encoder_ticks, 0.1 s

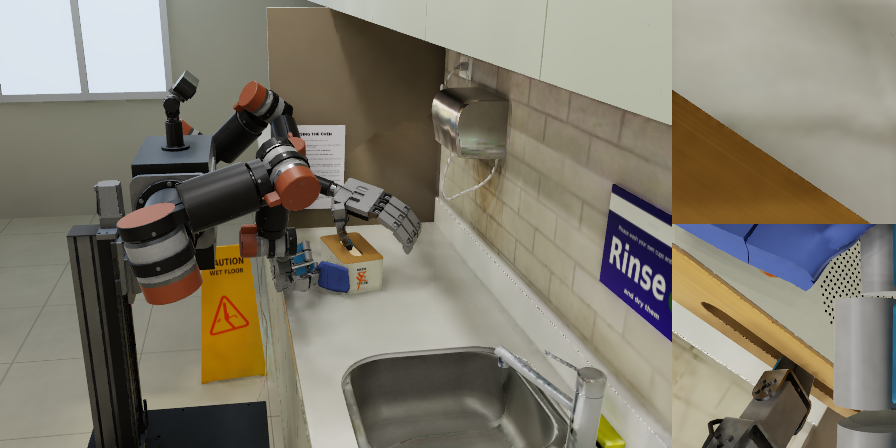R joints 14 103 114 102 104 36 83, 367 -31 63, 98 19 -7, 19 -98 0, 0, tips -98 -79 125, -88 -94 123, -50 -87 90, -26 -103 88. L joints -47 108 -160 86 -44 -47 93, 518 46 114, 18 36 -92, 98 -18 12, 143, tips -103 38 147, -158 206 126, -126 219 128, -95 235 127. Camera 173 -1768 840, 13 93 -34, 99 -14 0
2208,3222,3348,3212,3232,2461,2998,0,-98,-79,125,-88,-94,123,-50,-87,90,-26,-103,88,1519,3275,231,3028,1549,1514,3105,143,-103,38,147,-158,206,126,-126,219,128,-95,235,127

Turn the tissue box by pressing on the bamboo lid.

2179,3197,3383,3208,3250,2418,2939,0,-97,-79,124,-87,-93,122,-50,-87,90,-26,-103,88,1521,3275,233,3026,1549,1515,3105,144,-103,38,147,-158,206,126,-126,220,127,-95,235,127
